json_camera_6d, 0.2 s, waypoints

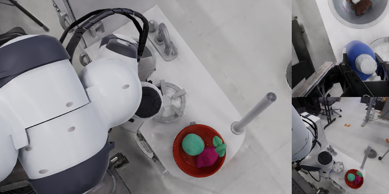R -27 -3 1168, -8 -5 100, 96 -27 6, 42. Camera 1232, 0 -25 -97
{"arm": {"position": [-0.027, -0.003, 1.168], "rotation": [-0.267, -0.961, -0.067, 0.960, -0.271, 0.064], "gripper": 0.042}}

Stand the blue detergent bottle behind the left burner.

{"arm": {"position": [-0.021, -0.008, 1.147], "rotation": [-0.274, -0.959, -0.075, 0.958, -0.279, 0.069], "gripper": 0.002}}
